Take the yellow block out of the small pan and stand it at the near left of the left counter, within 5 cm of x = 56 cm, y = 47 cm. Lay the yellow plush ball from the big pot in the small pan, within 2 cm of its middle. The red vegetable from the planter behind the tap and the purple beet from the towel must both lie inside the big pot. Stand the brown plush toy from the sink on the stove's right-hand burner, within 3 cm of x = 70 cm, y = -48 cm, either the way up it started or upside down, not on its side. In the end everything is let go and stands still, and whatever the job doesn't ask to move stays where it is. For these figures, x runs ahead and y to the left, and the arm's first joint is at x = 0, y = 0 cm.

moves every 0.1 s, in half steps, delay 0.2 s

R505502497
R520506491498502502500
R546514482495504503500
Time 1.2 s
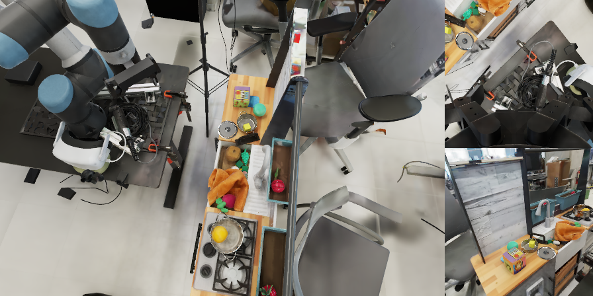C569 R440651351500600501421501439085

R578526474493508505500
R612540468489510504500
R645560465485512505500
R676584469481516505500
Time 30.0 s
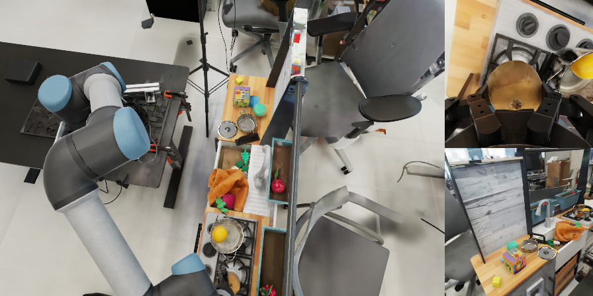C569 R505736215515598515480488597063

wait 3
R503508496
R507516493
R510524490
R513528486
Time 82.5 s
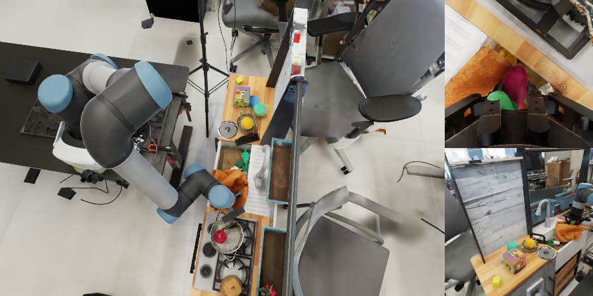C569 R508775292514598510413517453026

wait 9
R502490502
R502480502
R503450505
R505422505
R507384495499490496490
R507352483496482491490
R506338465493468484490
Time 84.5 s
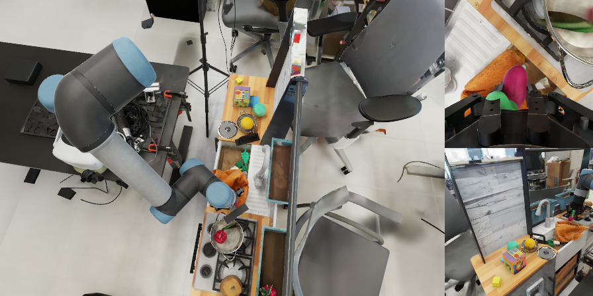C569 R510753289518598510420520443025

R498408457491470484490
R496430467494478489490
R496448475496484491490
R497464483497490495490
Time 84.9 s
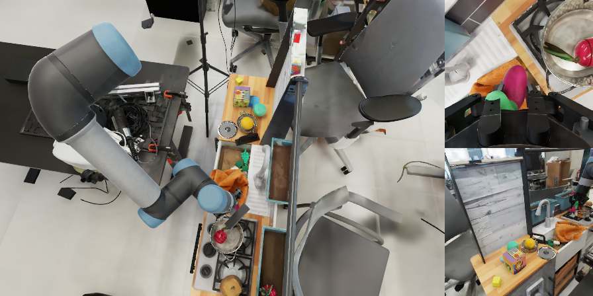C569 R510738283525596509434524429025

R496474487499492496490
R498480489
R498484491
R499488492
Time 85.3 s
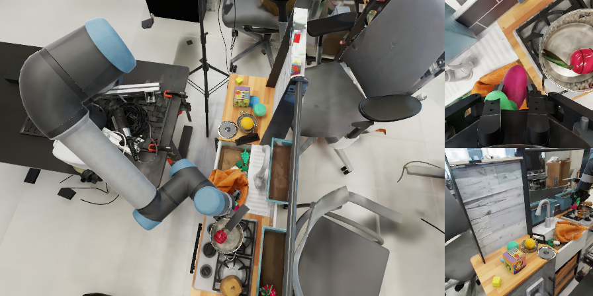C569 R510735281526596509438524426025

R499490494
R499490494
R499492494
R499492494
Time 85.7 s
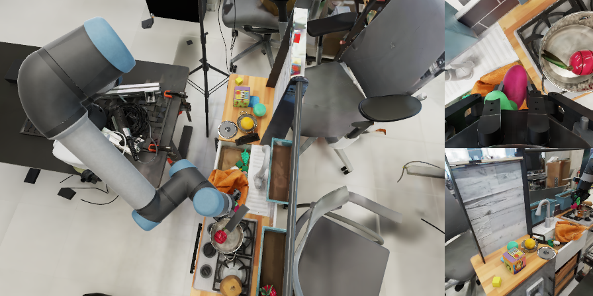C569 R510734281527596510439525425025

R499494496
R498496498
hold
hold
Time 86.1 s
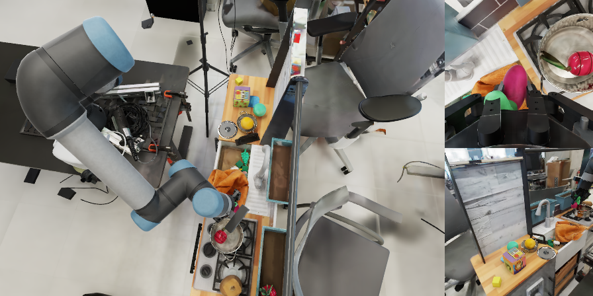C569 R509733280527596510439525425025

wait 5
R503508470498496500490
R510524398497486493490
R511540329494474489490
R506544310494472487490
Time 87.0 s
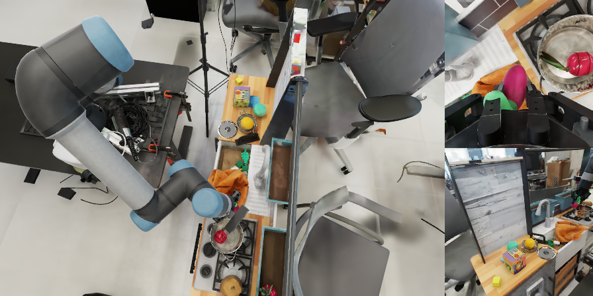C569 R510733278527596509439525424025

R502538346494478489490
R499526396495486493490
R499518441499492496490
R499512471
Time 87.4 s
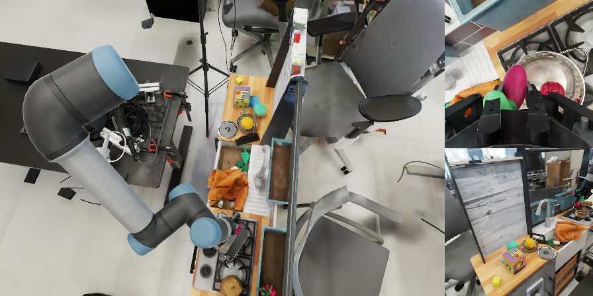C569 R511737260531595510448525418025

R499508486
R499506494
R499504496
hold
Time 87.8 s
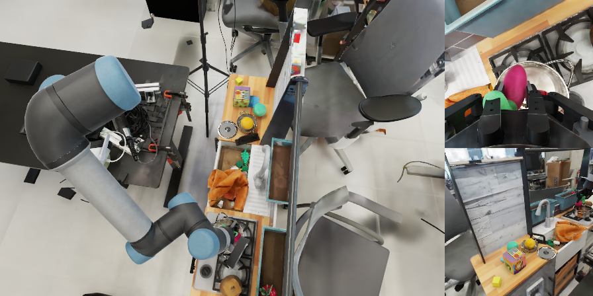C569 R510738255532594510451526417025

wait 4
R501510504499496504490
R501520506499492508490
R501528508498490510490
R501534508498490510490
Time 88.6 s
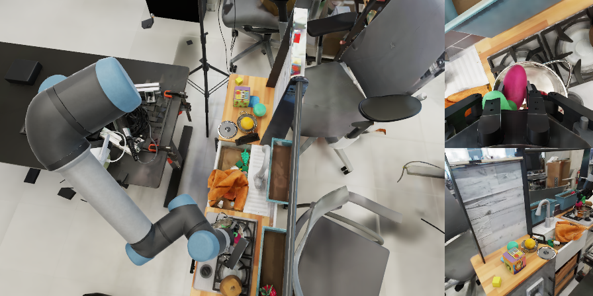C569 R510740254531594511451526417025

R501538506499492508490
R501540506499494506490
R501542504
R503542505
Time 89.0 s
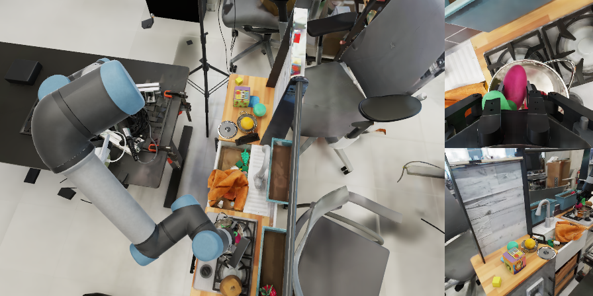C569 R510744255527596511453523415025

R504542503
R504542503
R504540503
R504538503
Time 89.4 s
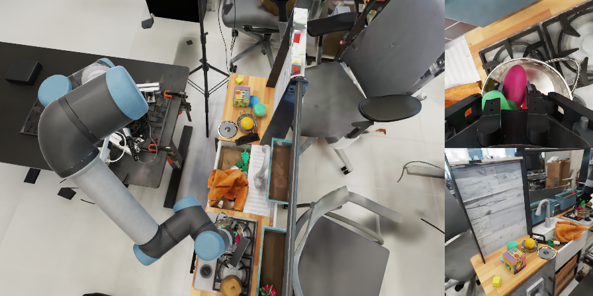C569 R510749255526596512453523415024

R504532503
R504526503
R504520503
R504514503
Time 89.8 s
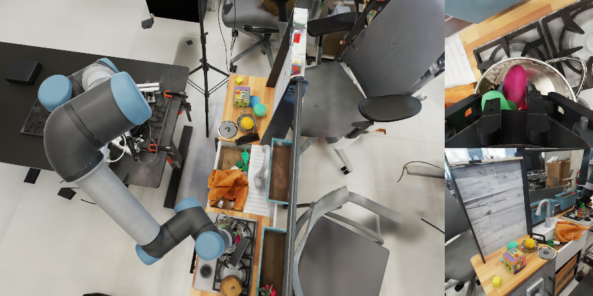C569 R510753255526596512453523415024

R504510503498498500520
R504506503498498500520
R504504503498498500520
R504502503498500500520
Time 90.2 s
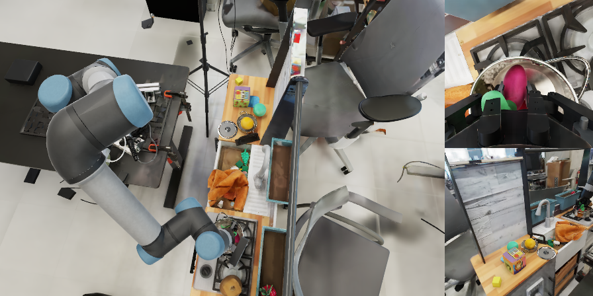C569 R510755255526596512453523415024

R502494502500500500514
R500486502
R494466499
R489444496
